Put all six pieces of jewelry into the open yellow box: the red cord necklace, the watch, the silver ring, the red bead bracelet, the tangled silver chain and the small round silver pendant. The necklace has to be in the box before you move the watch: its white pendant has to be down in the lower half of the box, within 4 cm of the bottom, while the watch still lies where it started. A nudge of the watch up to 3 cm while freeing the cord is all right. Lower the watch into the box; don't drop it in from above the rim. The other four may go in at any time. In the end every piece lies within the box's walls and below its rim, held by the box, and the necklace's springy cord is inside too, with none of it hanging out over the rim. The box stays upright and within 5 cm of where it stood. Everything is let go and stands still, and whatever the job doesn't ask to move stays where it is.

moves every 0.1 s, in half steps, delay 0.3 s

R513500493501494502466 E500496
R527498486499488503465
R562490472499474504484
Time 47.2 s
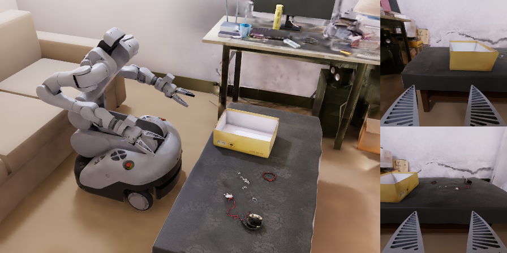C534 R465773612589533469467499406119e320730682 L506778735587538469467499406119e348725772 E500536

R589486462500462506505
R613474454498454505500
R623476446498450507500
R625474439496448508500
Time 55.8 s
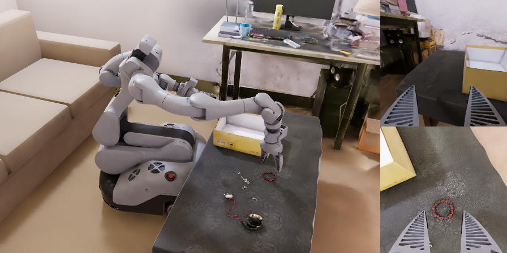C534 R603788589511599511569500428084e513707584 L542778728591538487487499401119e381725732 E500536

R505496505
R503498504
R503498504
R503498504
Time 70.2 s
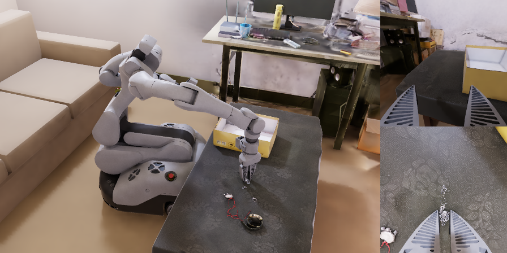C534 R572801581500600500588500548024e497683563 L543778728591538487487499401119e381725732 E500536

R498500502500500500477
hold
hold
hold
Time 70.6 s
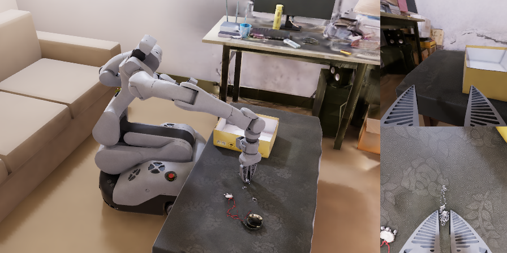C534 R572801581500600500588500548024e497683563 L543778728591538487487499401119e381725732 E500536

hold
R502480502498506498490
R502462502494510497490
R506424525493516495490
R507398552493518495490
R513382577494514497490
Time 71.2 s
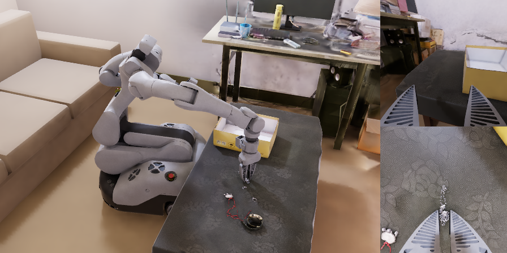C534 R572798582500600498589501545024e496680563 L543778728591538487487499401119e381725732 E500536

R514380591495512497490
R514394601497512496490
R513404609497512496490
R511434622502512498490
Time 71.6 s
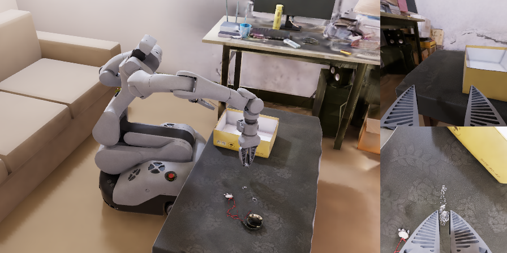C534 R572778596500600495594501535024e498670568 L543778728591538487486499401119e381725732 E500536

R510458634506512501490
R509480636508512503490
R507498638508512503490e545502577
R507504638510514503490
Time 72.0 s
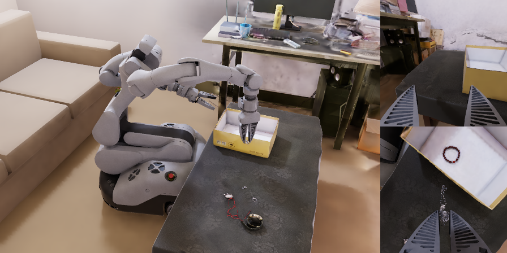C534 R575764622501600498597499526024e504663579 L543778728591538487486499401119e381725732 E500536

R509500642510512501490
R507510640510512503490
R505518641510512503490
R504556606504510501490
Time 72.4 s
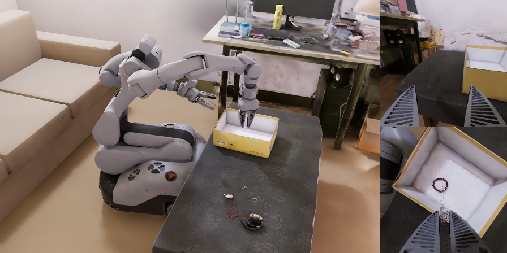C534 R576763651500600507599499517024e512664594 L543778728591538487486499401119e381725732 E500536

R502586574498506502490
R495610539494502503490
R492616517494500501490
R494610501494500501490
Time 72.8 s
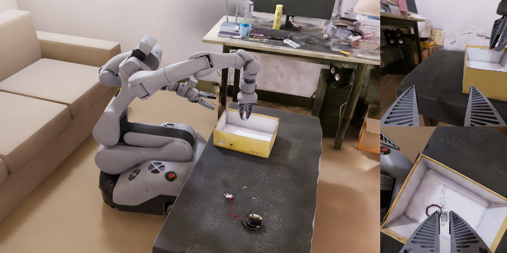C534 R578772672500599510600499510024e518672608 L543778728591538487486499401119e381725732 E500536

R497600496494500501490
R499572496e506556511
R499548496496500501490e503542506
R500522498
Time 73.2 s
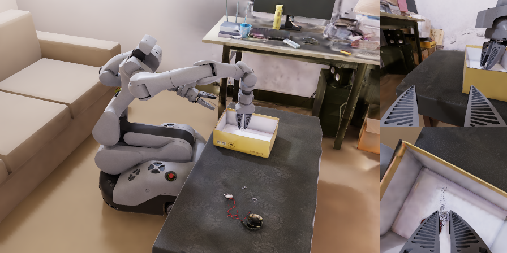C534 R577792675499600507600500510024e521684614 L543778728591538487486499401119e381725732 E500536

R499508496
R501500496
R504500497
R504500497
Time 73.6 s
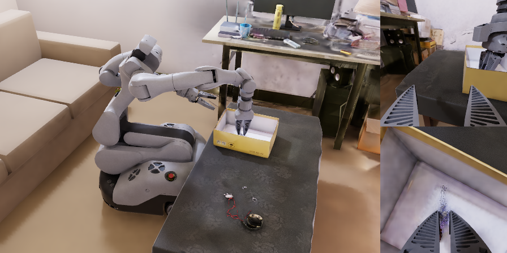C534 R577798675499600506600501510024e522690616 L543778728591538487486499401119e381725732 E500536

R504500497
R502498498
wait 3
R500500500500500498518
R500500500500500498518
R500498500500500500517
hold
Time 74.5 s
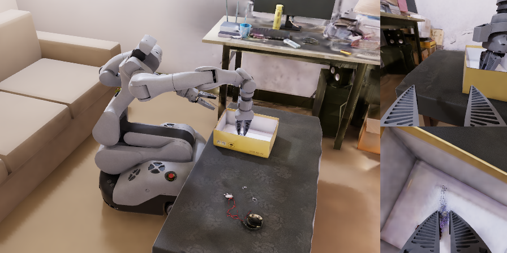C534 R577799675499600505600500510024e522690616 L543778728591538487486499401119e381725732 E500536

hold
hold
hold
R500482502502500500500
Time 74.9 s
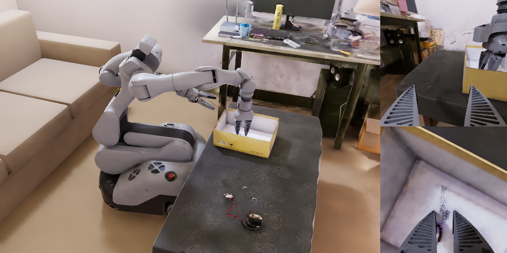C534 R577798674499600505600500510040e522690615 L543778728591538487486499401119e381725732 E500536

R500464502504500499500
R500420502510500501500
R498386500514500502500
R502366484518502502500
R502362467520502501500
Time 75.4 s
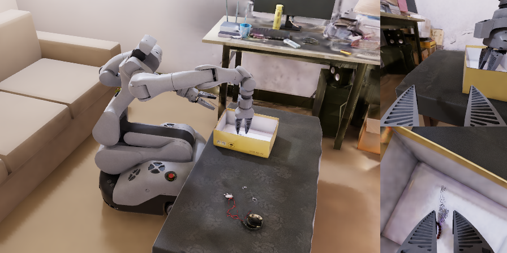C534 R577791675499600508599500510040e521685611 L543778728591538487486499401119e381725732 E500536

R499400419508516501500e470452413
R496440379496530501500e467464418
R492478354490536501500
R492490350490534501500
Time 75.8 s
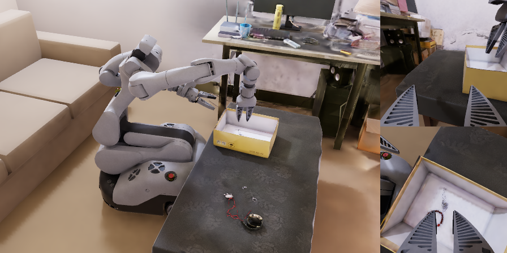C534 R576767668498598519600500507040e517673599 L543778728591538487487499401119e381725732 E500536

R486498351490532501500
R486500353490532501500
R486512357492530501500
R488522356494530501500e459522433
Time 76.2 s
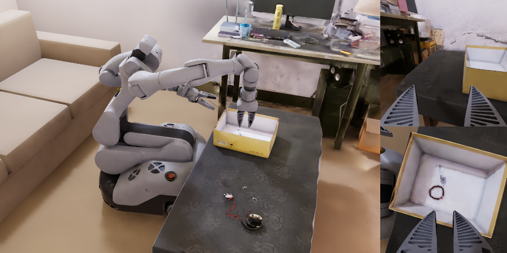C534 R575764639502599511599500484040e509669583 L542778728591538487487499401119e381725732 E500536

R489538358494528503500e461536435
R481556363497526505500
R477568364497526505500
R482568365497524505500
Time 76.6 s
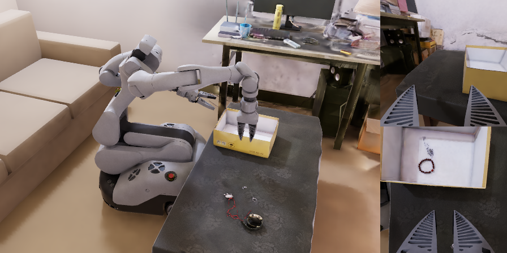C534 R574767611503600506594499465040e501671571 L543778728591538487487499401119e381725732 E500536

R484568369497524505500
R484566371497524505500
R486566397496524503500
R488568425496522503500
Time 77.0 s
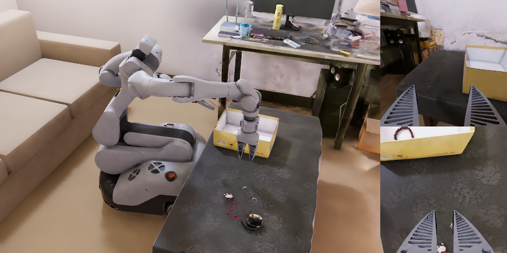C534 R571779585502600503587500450040e495678562 L542778728591538487487499401119e381725732 E500536

R486560459499518504500e499546494
R486548486501514504500e504540497
R487532492501508504500
R489516495
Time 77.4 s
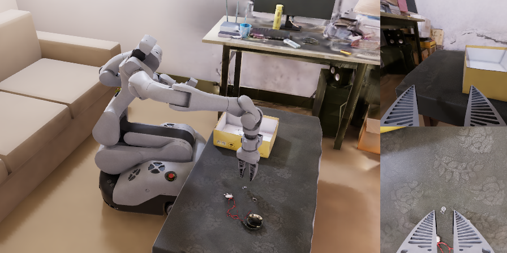C534 R570790570502600500579499438040e492684559 L543778728591538487486499401119e381725732 E500536

R494506501
R494506503
R494506503
R494506503
